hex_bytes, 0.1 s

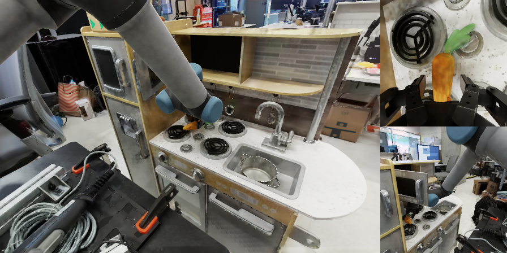R -5 458 740, 0 93 36, 66 27 -70, 54. Camera 571, -3 54 84, 100 5 0

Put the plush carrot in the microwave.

80780281B8008008005D5
